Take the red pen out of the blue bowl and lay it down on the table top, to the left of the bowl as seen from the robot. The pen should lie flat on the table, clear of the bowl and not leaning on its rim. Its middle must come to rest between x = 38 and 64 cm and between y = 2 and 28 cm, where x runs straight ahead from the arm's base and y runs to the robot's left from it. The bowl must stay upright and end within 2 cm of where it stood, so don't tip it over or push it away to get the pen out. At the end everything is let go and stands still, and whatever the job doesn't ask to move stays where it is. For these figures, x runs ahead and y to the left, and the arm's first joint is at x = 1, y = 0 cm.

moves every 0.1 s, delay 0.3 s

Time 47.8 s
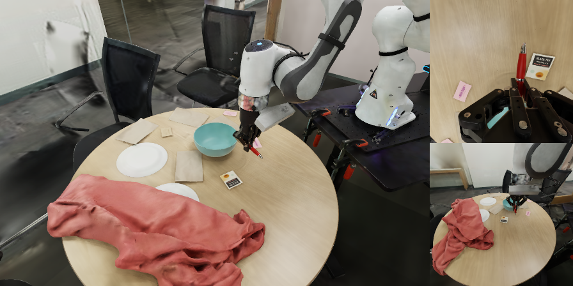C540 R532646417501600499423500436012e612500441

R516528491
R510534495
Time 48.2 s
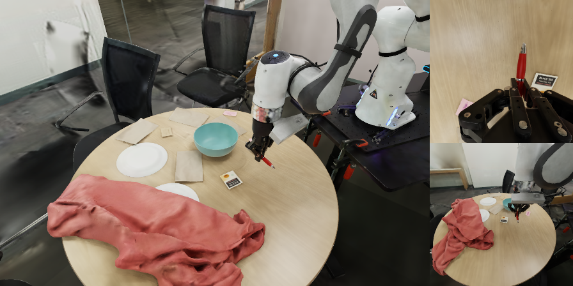C540 R540651411501600499423501436012e612501437

R501527496
R499520495499503501490
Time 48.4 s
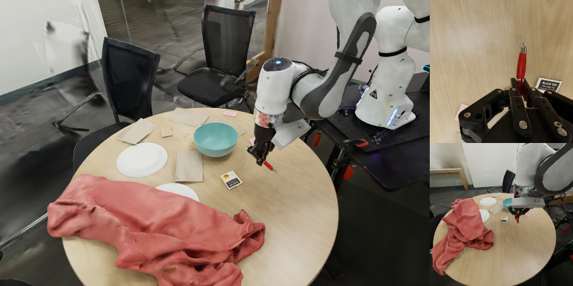C540 R541656411501600501424501435012e611503436

R497519495
R496518494
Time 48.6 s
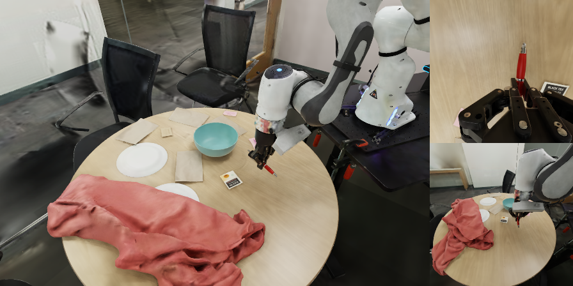C540 R542660412501600501424501435012e609505434

R496515494
R496514494
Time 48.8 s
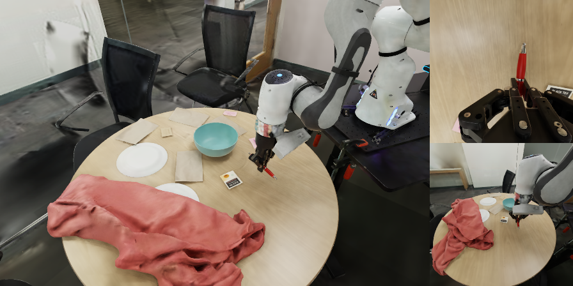C540 R542663412500600501423501436012e608507433

R497512494
R497511494
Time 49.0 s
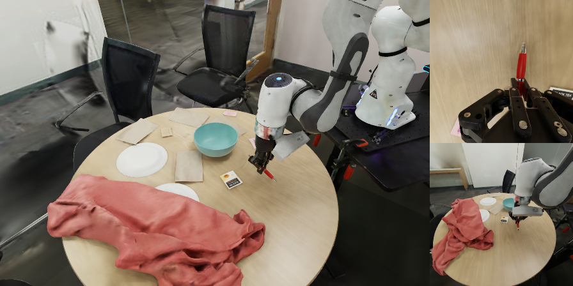C540 R542666412500600501423501436012e606509433

R497510494
R498510494
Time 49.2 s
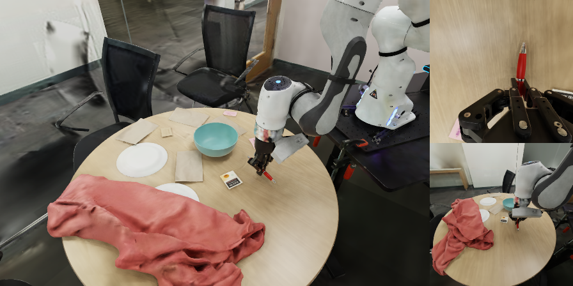C540 R542668412500600501423501436012e605510432

R498509494
R498508494
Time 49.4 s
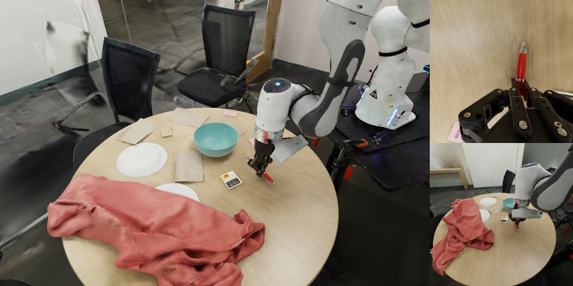C540 R541669412500600501423501436012e605511432

R498505494
R500500500500500500490
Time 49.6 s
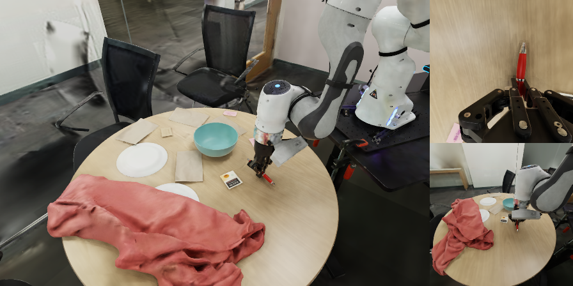C540 R541670412500600501423501436012e604512431

hold
hold
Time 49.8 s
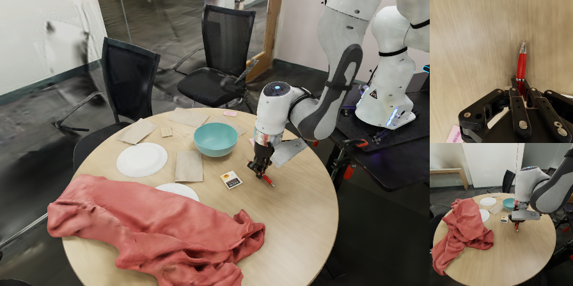C540 R542671412500600501423501437012e604513431

hold
R500500500500500500519
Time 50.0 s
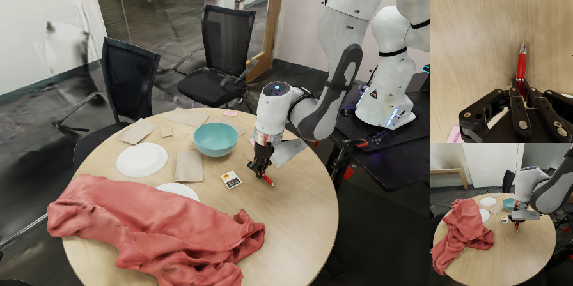C540 R541671412500600501422501437012e604513431

R500500500500500500519
R500500500500500500518
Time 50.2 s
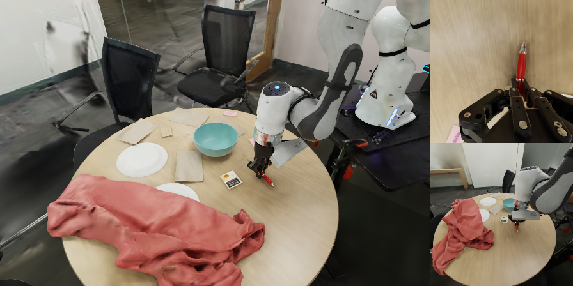C540 R541671412500600501423501437012e604513431

R500500500500500500511
hold
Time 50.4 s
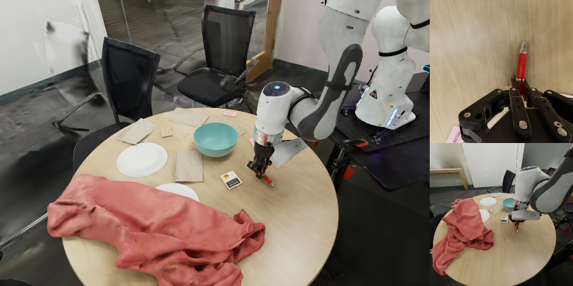C540 R541671412500600501423501437019e604513431

hold
hold
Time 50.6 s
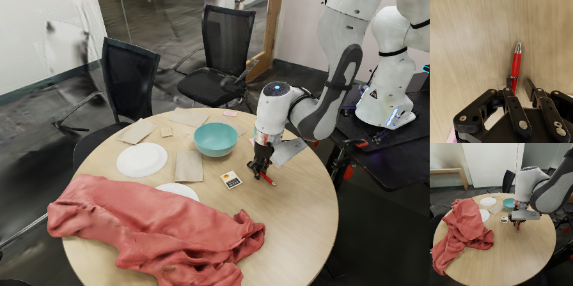C540 R542671412500600501423501437030e604513431

hold
hold
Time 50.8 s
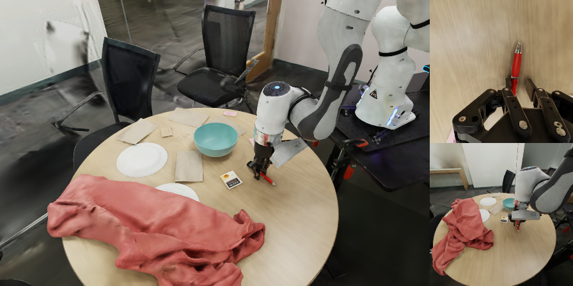C540 R542671412500600501423501437030e604513431

hold
hold
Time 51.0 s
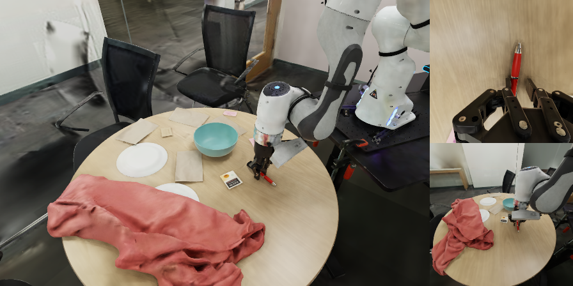C540 R542671412500600501423501437030e604513431

hold
R500496500500500500509
R500492500500500500509
R500482500500500500516
R500473500500500500508
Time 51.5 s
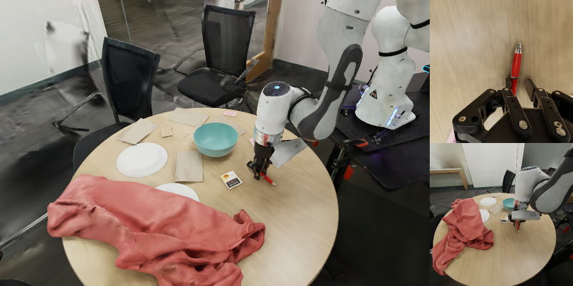C540 R542671412500600501423501437032e604513431

R501460499500500500516
R505451500501500499509
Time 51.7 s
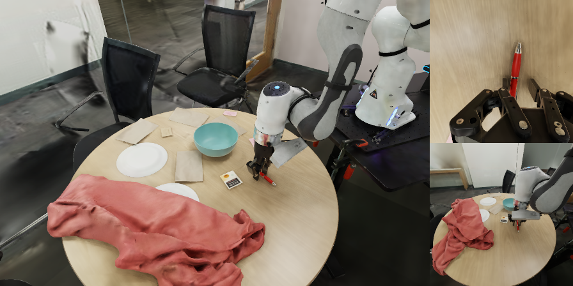C540 R541671412500600501422501437041e604512431

R509447501501499499516
R512447502501500498509
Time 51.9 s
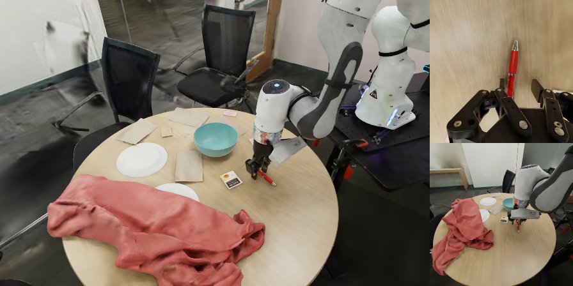C540 R539667412499600501422500437050e605510432

R514453503501500498517
R515459504501501498509
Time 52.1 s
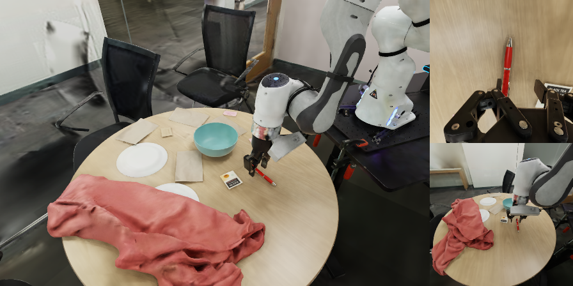C540 R538661411499600501423499437058e608507433

R514467505501501499516
R514473505501501499508
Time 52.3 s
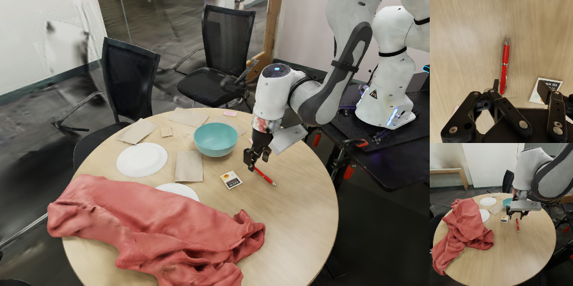C540 R538654411499600500423500436067e611503435

R514479504502501499511
R513483504
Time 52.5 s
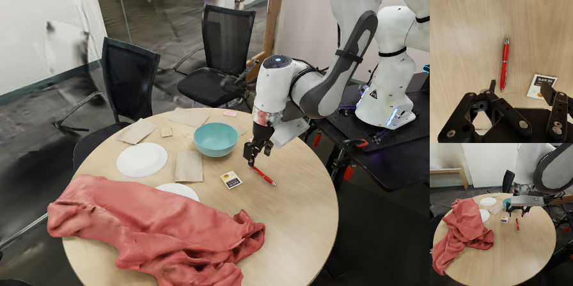C540 R538650411499600500423499436076e614500437

R512486503
R511489503
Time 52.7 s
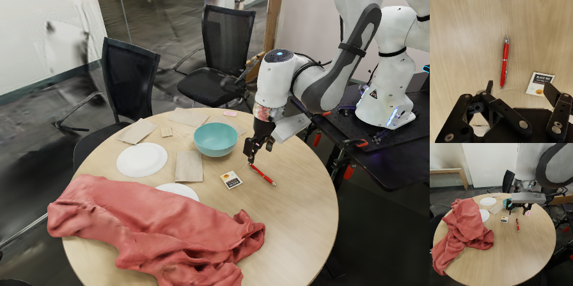C540 R538647411499600500424499435083e615498438

R511491503
R510492503
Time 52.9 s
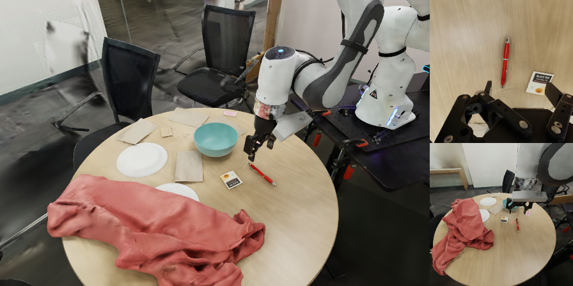C540 R539646411499600500424499435087e616498438

R510493503
R510493503
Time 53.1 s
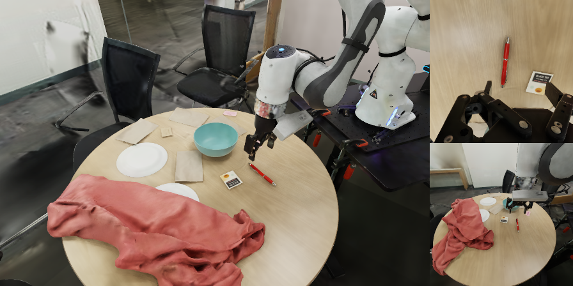C540 R539645411499600500424499435087e617497438

R510493503
R509493502
R507494501
